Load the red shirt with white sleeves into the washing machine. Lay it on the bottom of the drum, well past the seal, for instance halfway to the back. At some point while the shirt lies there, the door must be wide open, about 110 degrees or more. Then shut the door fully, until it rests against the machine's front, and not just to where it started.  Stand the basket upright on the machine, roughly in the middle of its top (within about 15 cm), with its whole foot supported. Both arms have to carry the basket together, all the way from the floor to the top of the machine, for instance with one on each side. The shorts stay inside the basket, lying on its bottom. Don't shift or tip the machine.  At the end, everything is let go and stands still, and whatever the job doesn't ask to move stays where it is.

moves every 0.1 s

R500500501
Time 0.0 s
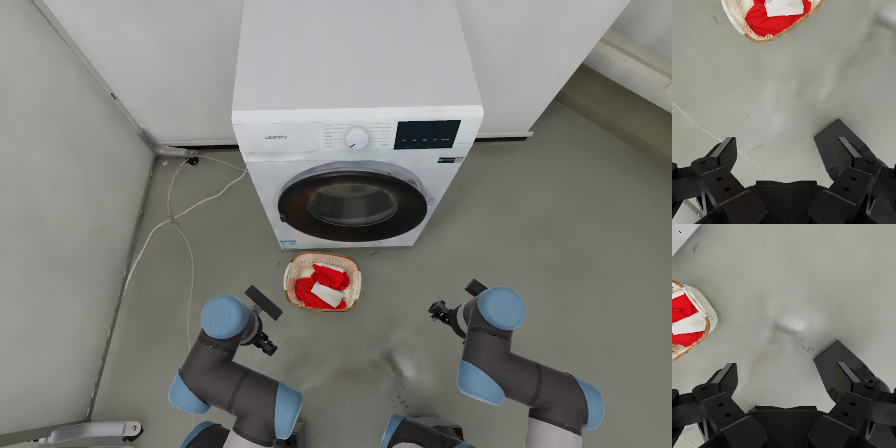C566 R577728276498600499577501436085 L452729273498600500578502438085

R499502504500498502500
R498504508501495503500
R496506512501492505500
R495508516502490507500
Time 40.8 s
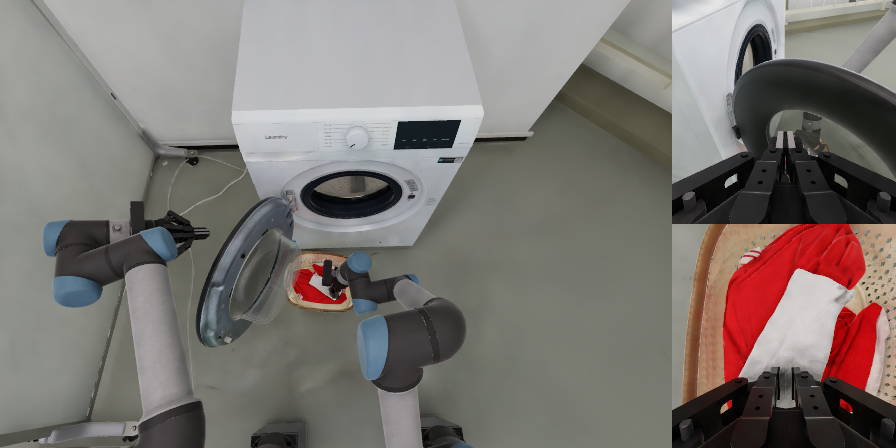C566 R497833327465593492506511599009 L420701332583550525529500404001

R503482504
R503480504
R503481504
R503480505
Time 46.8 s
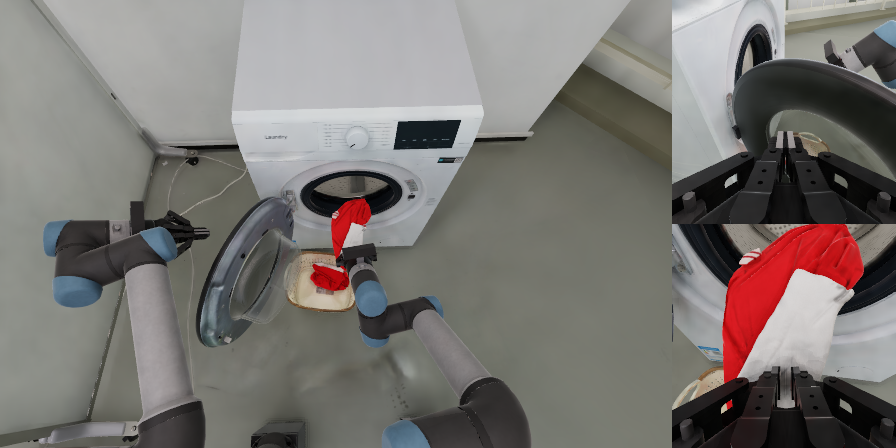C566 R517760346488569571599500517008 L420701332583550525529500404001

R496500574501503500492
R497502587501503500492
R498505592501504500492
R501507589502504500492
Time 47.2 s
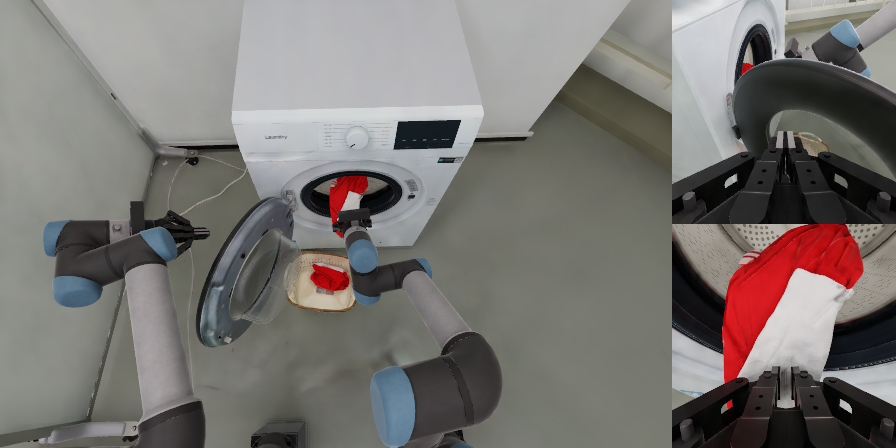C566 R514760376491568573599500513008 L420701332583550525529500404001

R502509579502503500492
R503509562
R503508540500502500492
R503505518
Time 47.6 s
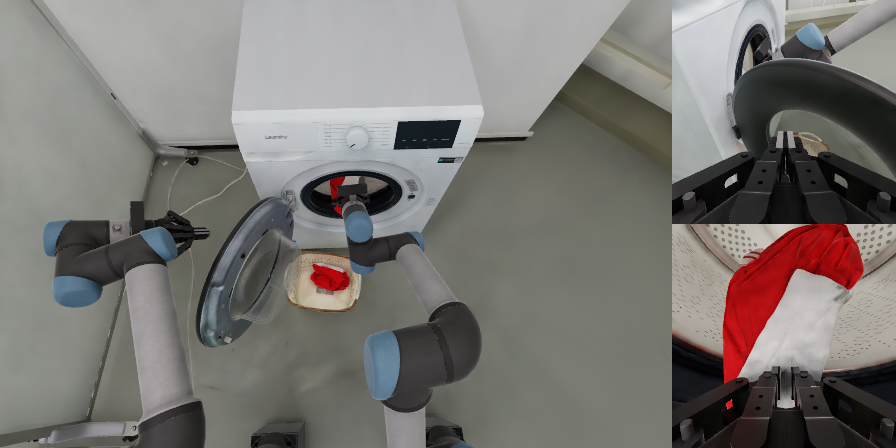C566 R514763396492567574599500510008 L420701332583550525529500404001

R503502506
R501501501
R501501501
R501501501
R501501501
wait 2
R501502507
R500503512
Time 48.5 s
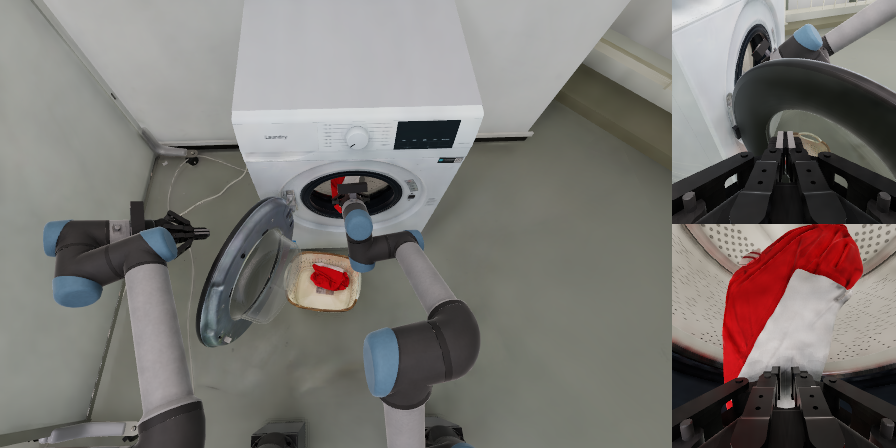C566 R515764398493567574600500510008 L420701332583550525529500404001

R500504517
R500504516
R500505517499501500492
R500505516
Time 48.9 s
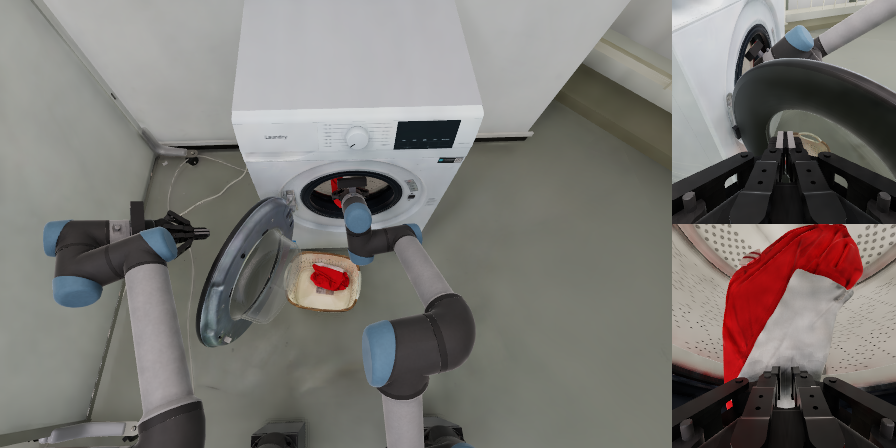C566 R514765404493568573600500509008 L420701332583550525529500404001

R499505516
R499505515500501500492
R499505516
R499505516499502500492
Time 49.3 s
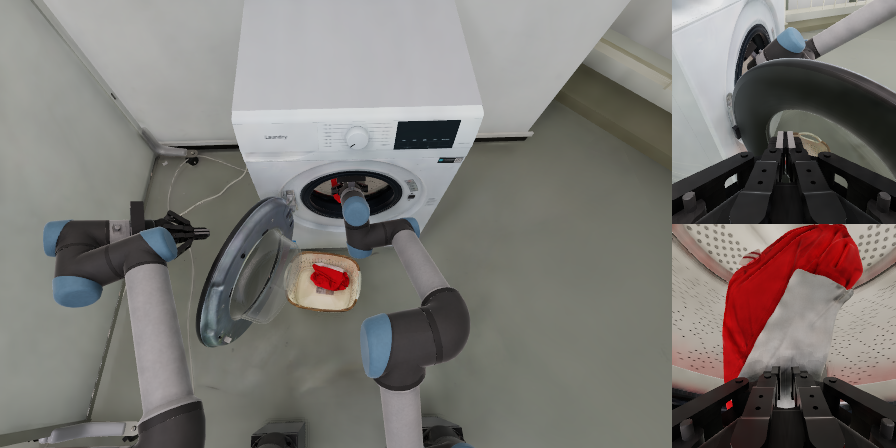C566 R514767410494568573600500508008 L420701332583550525529500404001

R498505516
R499504511
R498505510500501500492
R498506511
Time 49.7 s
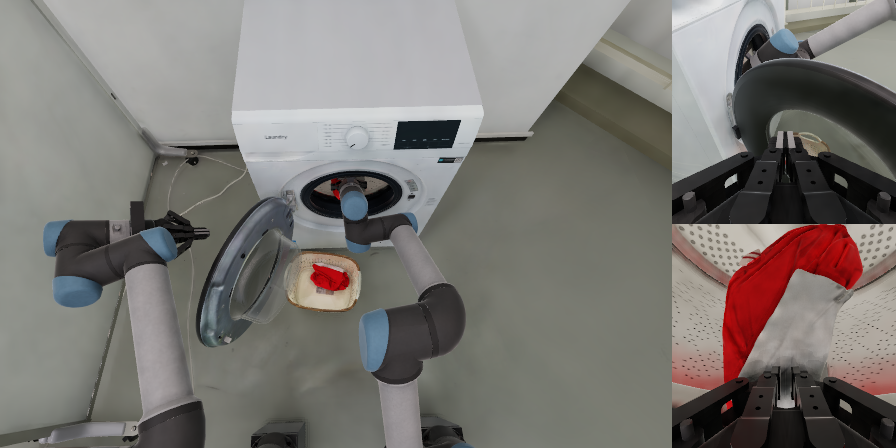C566 R514768414495568573600500506008 L420701332583550525529500404001

R497508515500502500492
R496508514500502500492
R496509514500503500492
R496508514
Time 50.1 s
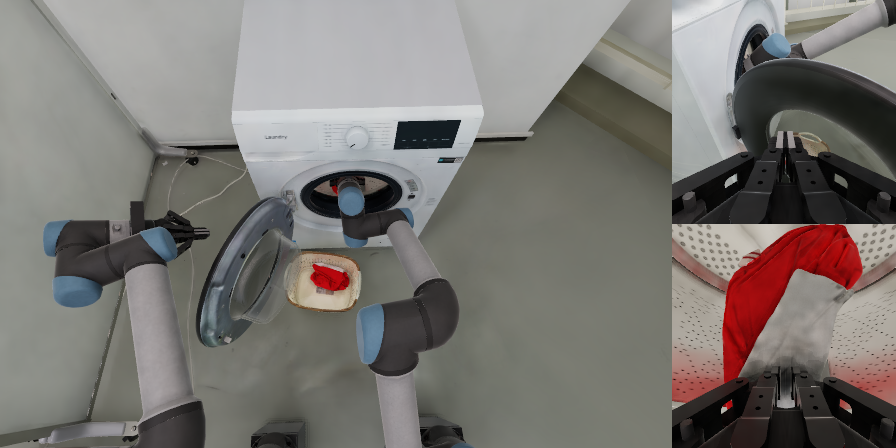C566 R513771419498568573600500503008 L420701332583550525529500404001

R496509514500503500492
R496506510
R495508507
R494511506500502500492
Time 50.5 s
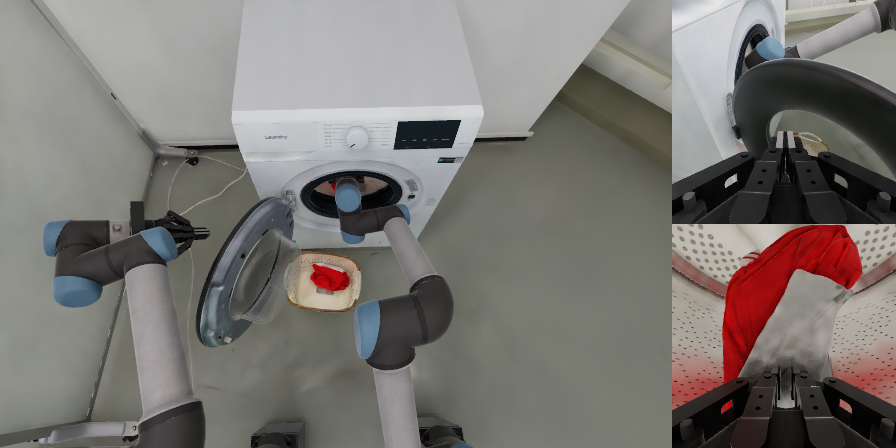C566 R512774423499568573600500501008 L420701332583550525529500404001

R493514508499503500492
R493514508499504500492
R493514508499503500492
R493515507500503500492
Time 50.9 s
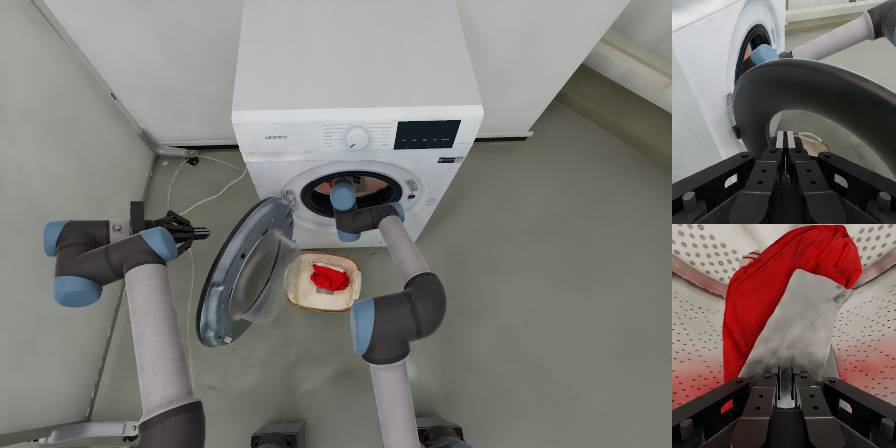C566 R511779426503569572600500497008 L420701332583550525529500404001

R493514507500503500492
R494510505
R495511503498503501492
R495514501497504501492
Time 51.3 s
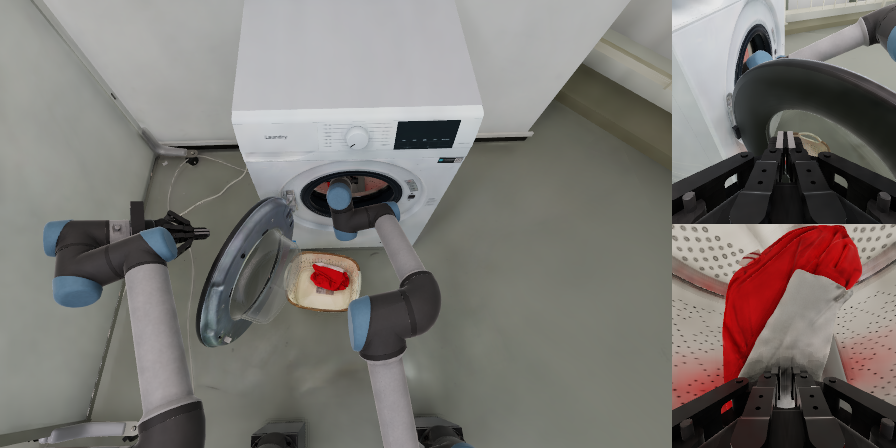C566 R509783428505570571600500493008 L420701332583550525529500404001

R495517501496505501492
R494517501496505500492
R494517501496505500492
R494516501496505500492
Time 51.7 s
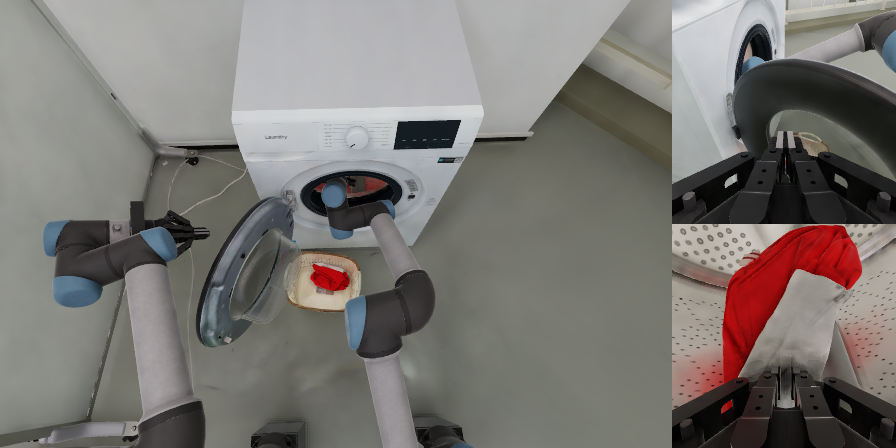C566 R508789429509573567599500486008 L420701332583550525529500404001

R496513501497504500492
R496511502495504501492
R495511502494504502492
R495511503493505502492
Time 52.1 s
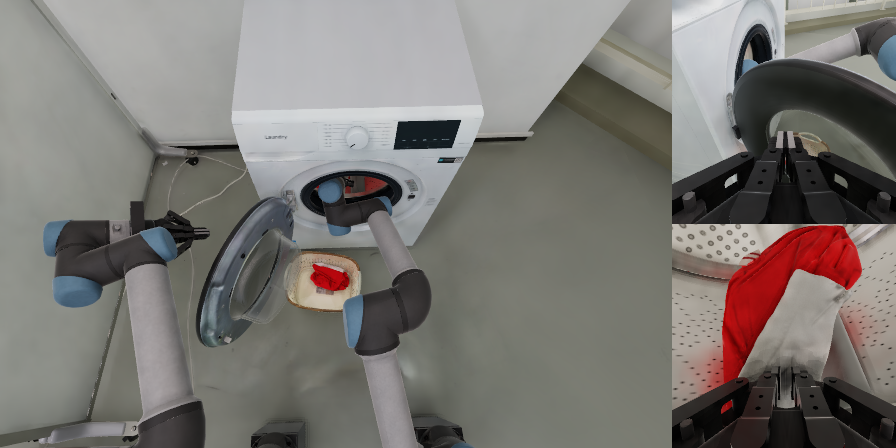C566 R507793430512578562598500481008 L420701332583550525529500404001

R495510502494505501492
R496509502495504501492
R496507501496503501492
R496506501497502501492
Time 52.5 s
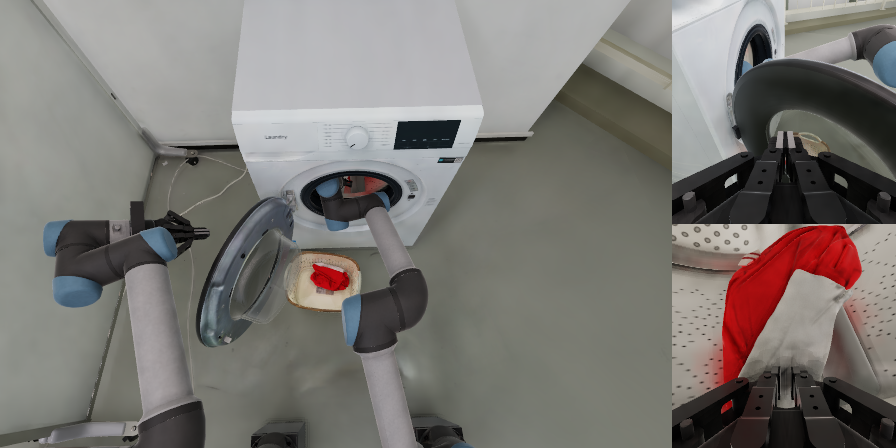C566 R507796430514582556597500476008 L420701332583550525529500404001

R497506502496503501492
R498507502496503501492
R498506502496503501492
R498506501497502501492
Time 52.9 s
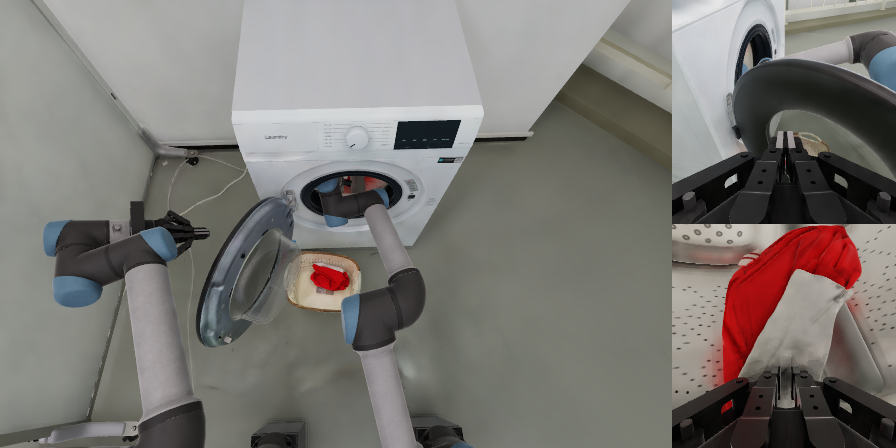C566 R506798431515584552596500472008 L420701332583550525529500404001

R498505501497502501492
R498505501498502501492
R499504501498502501492
R499504501
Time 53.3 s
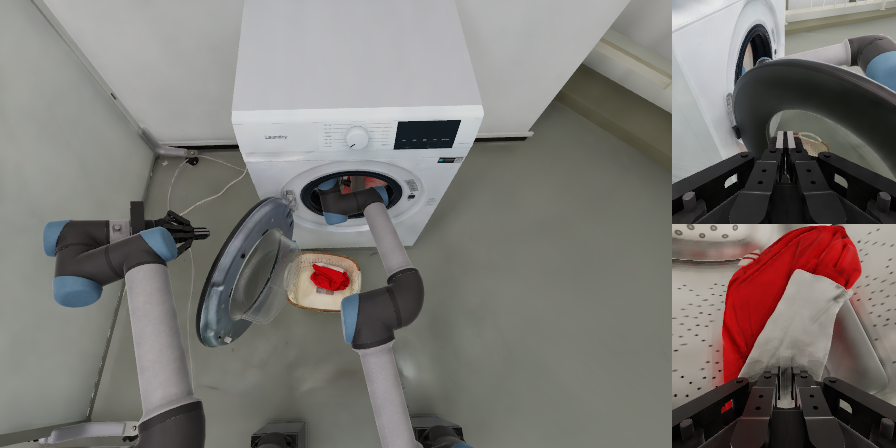C566 R506799432515586549595500470008 L420701332583550525529500404001

R499504501498501501492
R499503501
R500503501498502501492
R500503501
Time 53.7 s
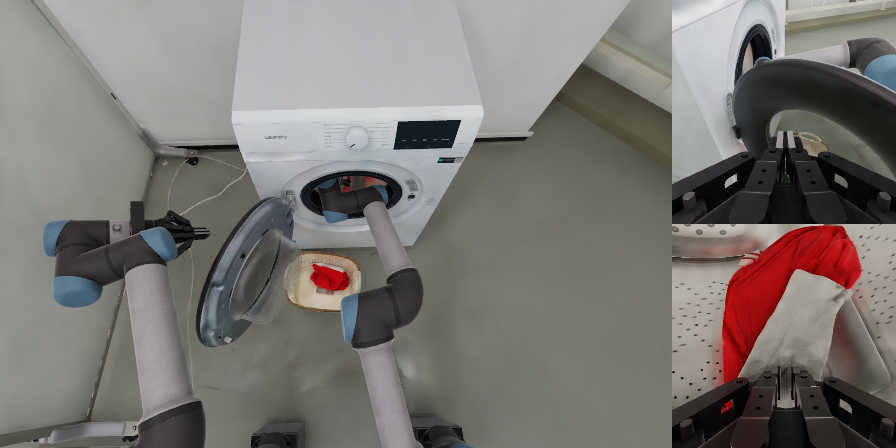C566 R506800432515587547595500469008 L420701332583550525529500404001

R500504501498502500492
R500504501498501500492
R500503501498502501492
R499503501498501501492
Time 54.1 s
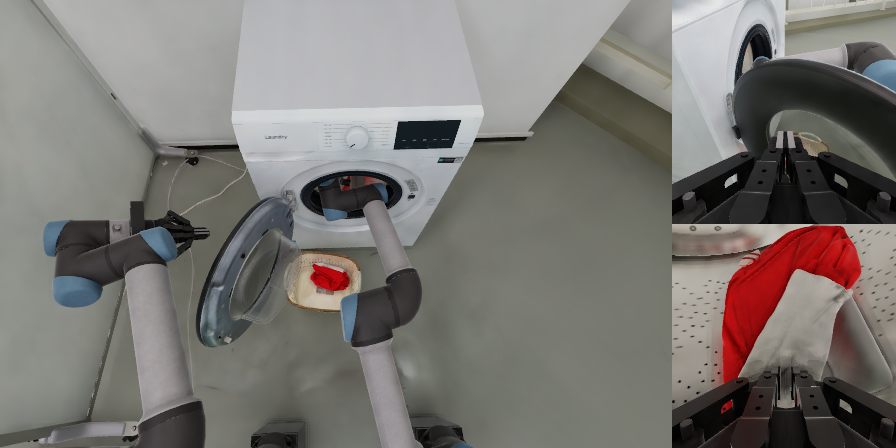C566 R506801432516588545594500467008 L420701332583550525529500404001

R500503501498502501492
R500505501
R501504500
R501504500
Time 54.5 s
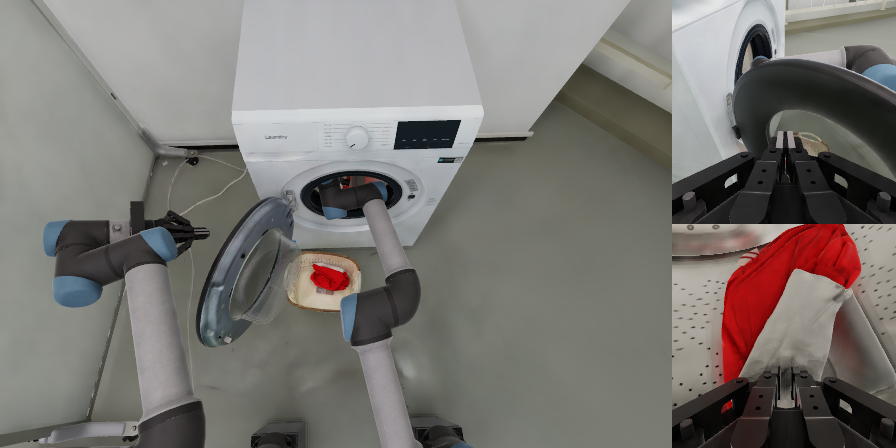C566 R505801433516589544594500466008 L420701332583550525529500404001

R501503499
R501503499
R501503499
R500502499
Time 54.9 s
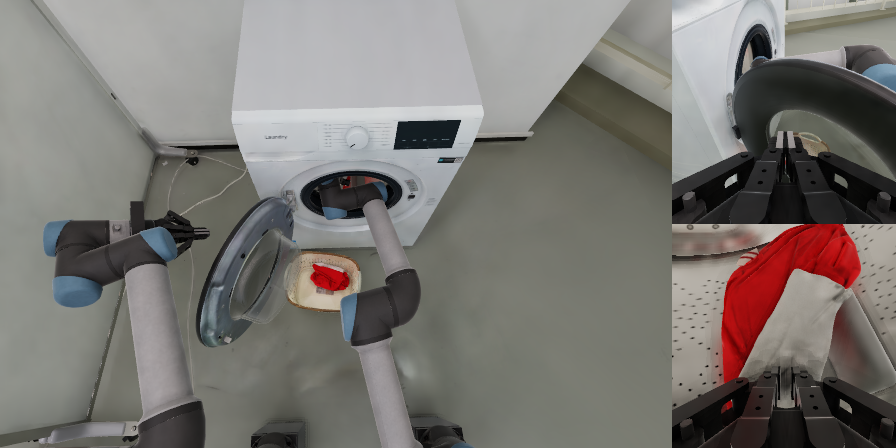C566 R505802433516589544594500466008 L420701332583550525529500404001

R500502499
R500502499
R500502500
R500502500
R500502500
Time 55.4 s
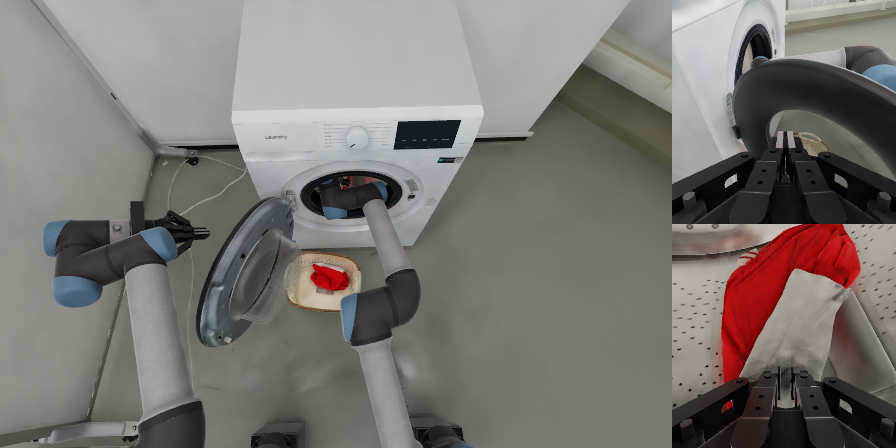C566 R505802433516589543594500466008 L420701332583550525529500404001

hold
hold
hold
R500501499499500500540
R500501499499500500540
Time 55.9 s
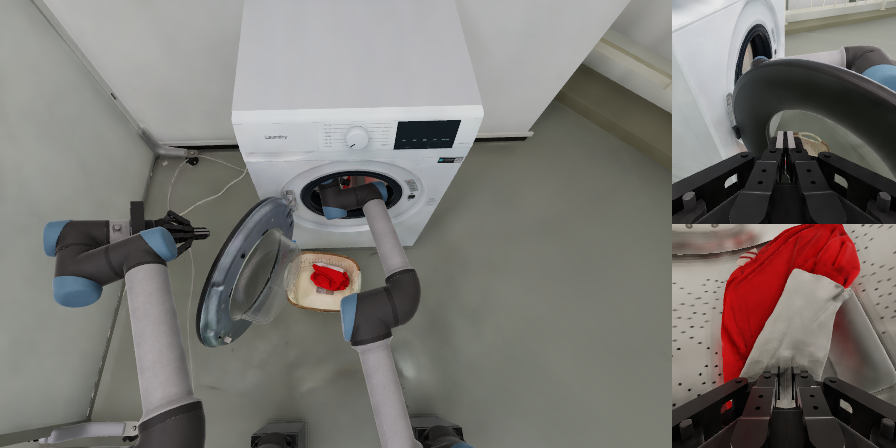C566 R505802433516589543594500466015 L420701332583550525529500404001

R500501500499500500540
R500500501500500500529
R500499501500500500516
R500498500
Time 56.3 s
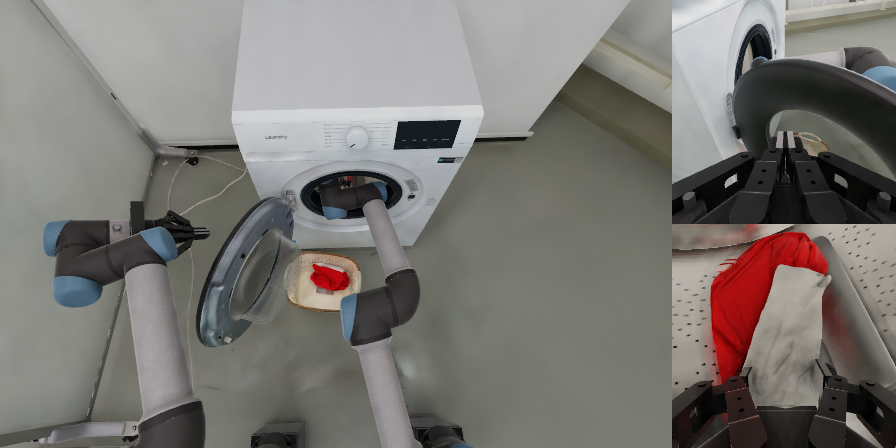C566 R505803432516589542594500466051 L420701332583550525529500404001

R500497501
R500497501
R500496501
hold
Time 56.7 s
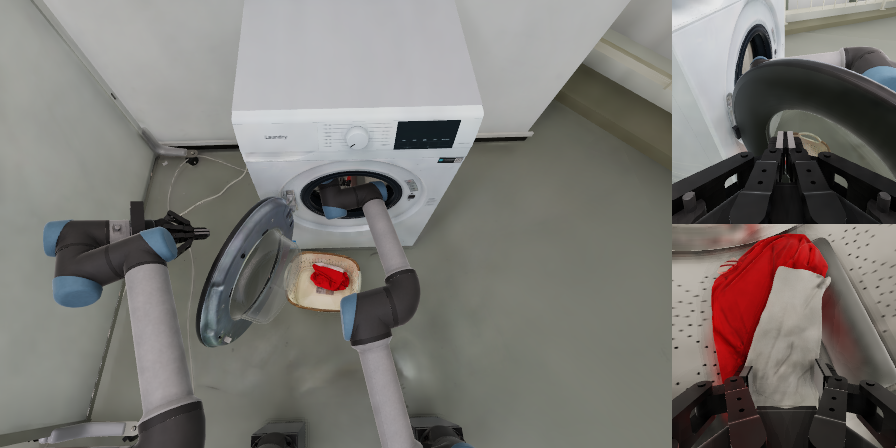C566 R505803433516589542594500466051 L420701332583550525529500404001

hold
R500498501
R500498501
R500494499503498499500
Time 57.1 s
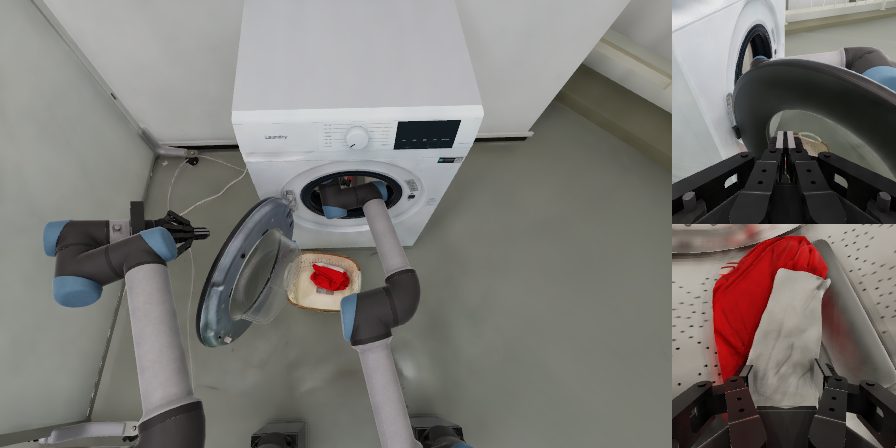C566 R506802433516589543594500466051 L420701332583550525529500404001

R501492496506496498500
R501486494509493497500
R500483494510492497500
R499483494510492497500
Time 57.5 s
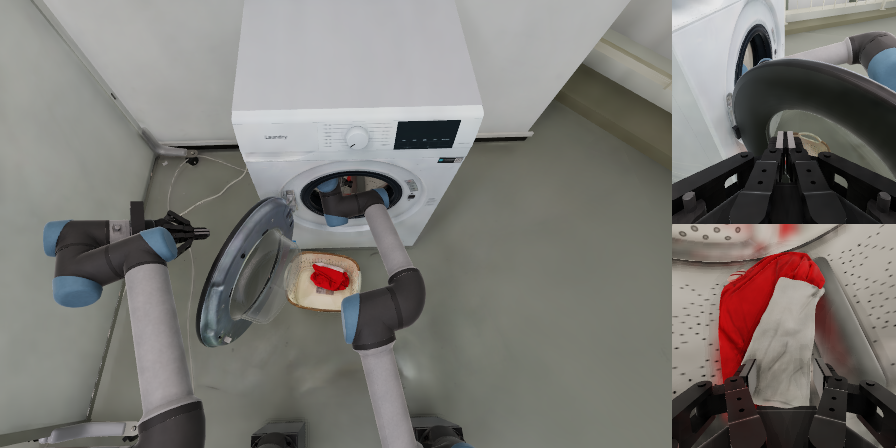C566 R507798431515584553596500473051 L420701332583550525529500404001

R499483494510492497500
R500483494510492497500
R501482493510492498500
R500487495508494499500
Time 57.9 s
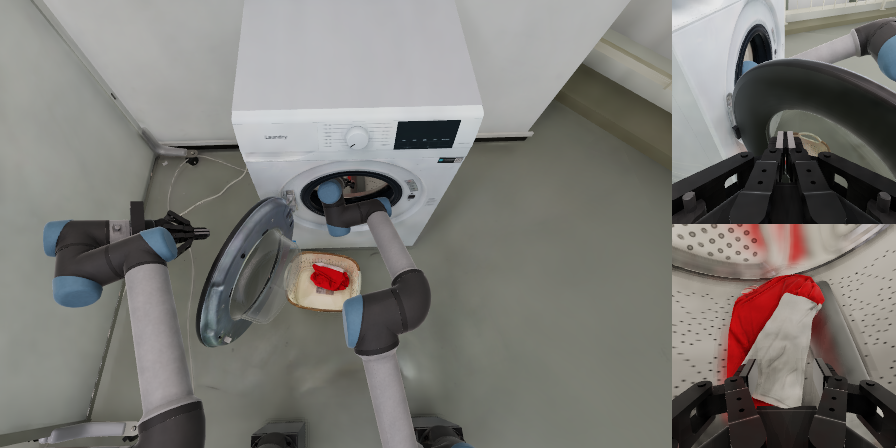C566 R507793429511576564598500483051 L420701332583550525529500404001

R501487497505495499500
R501486499504496499500
R503482499504495499500
R503482498504495500500
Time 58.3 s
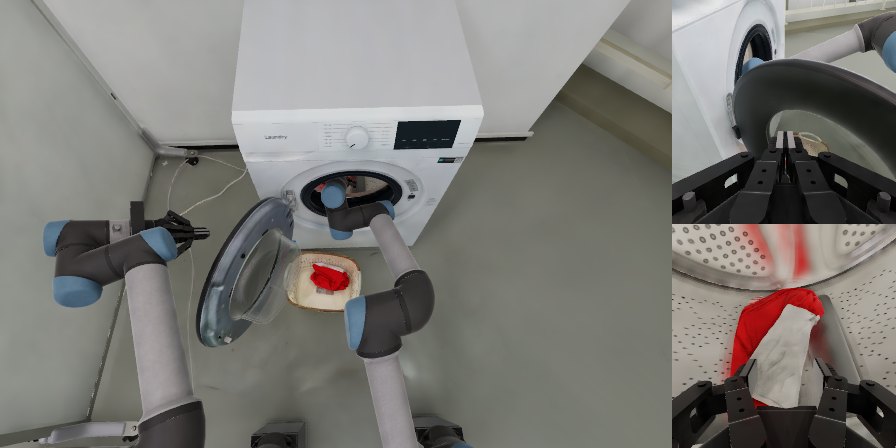C566 R508788428508572568599500488051 L420701332583550525529500404001

R503481498504495500500
R503481498504495500500
R502485499503496499500
R503487497502497499484
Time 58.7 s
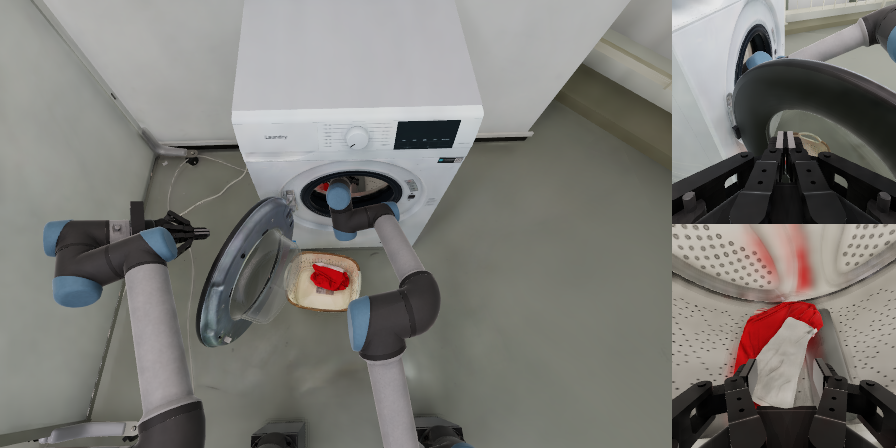C566 R509783428504570572600500494050 L420701332583550525529500404001

R503487494501497500484
R504484492501497500486
R504484492501497500500
R504483493501497500500
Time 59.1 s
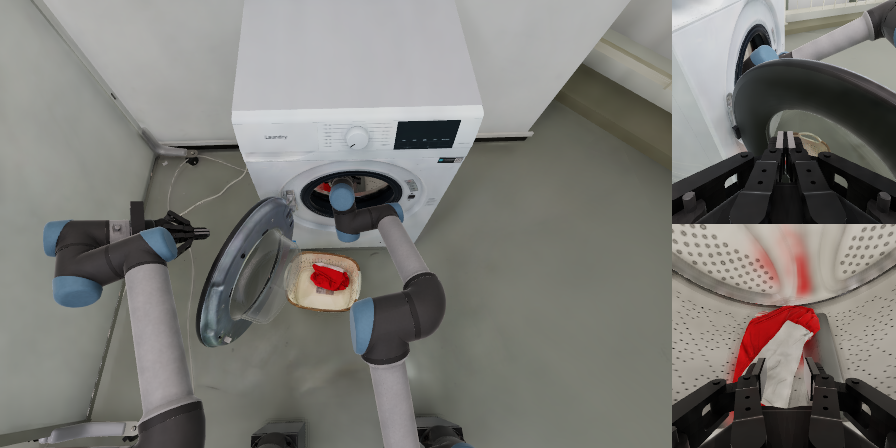C566 R510778425502569572600500497035 L420701332583550525529500404001

R504484493501497500500
R504485494501497500500
R504486493501497500491
R504486492500497500491
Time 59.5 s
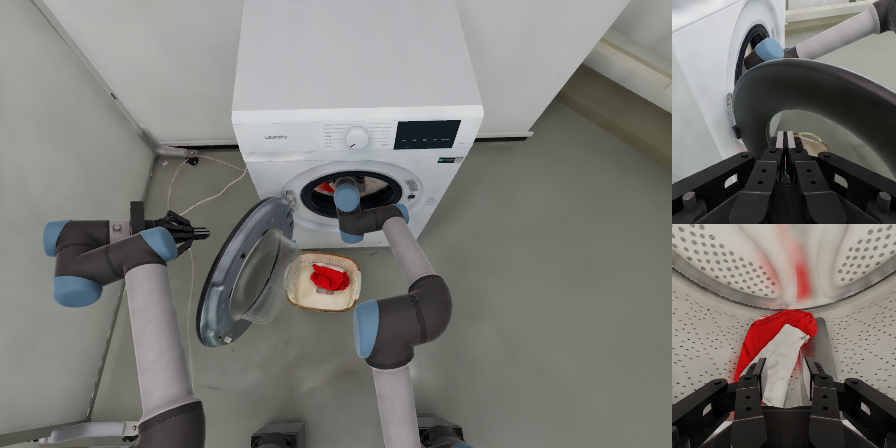C566 R512773423499568573600500501030 L420701332583550525529500404001

R504485491500497500492
R503489493
R502494496
R500498499
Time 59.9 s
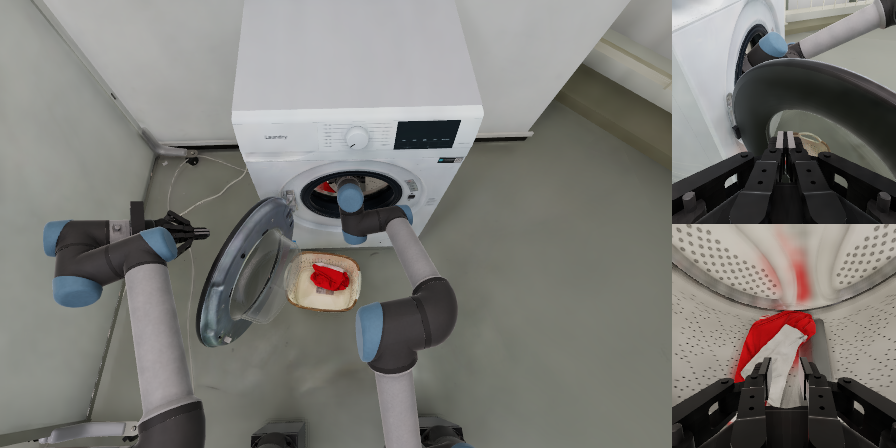C566 R513770421498568573600500503025 L420701332583550525529500404001

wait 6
R500499497
R501497489
R502494477
R502492464500498500500
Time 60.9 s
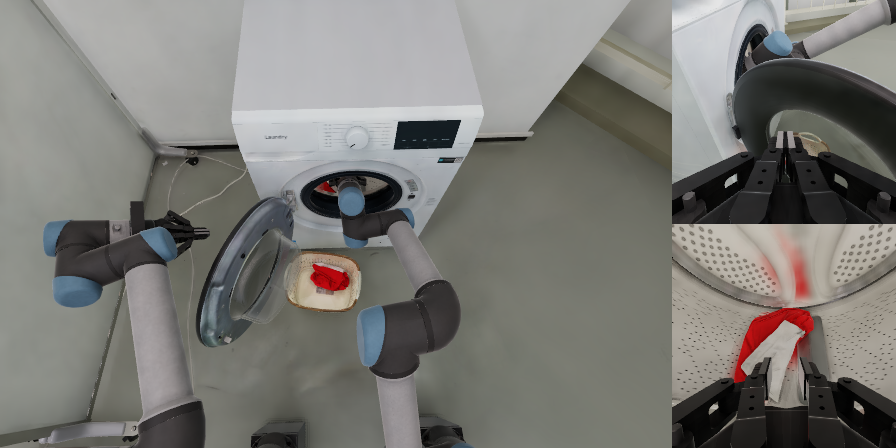C566 R514769416497568573600500503025 L420701332583550525529500404001

R503491452
R503491441500496500500
R505491433501497500500
R505491426501496500500
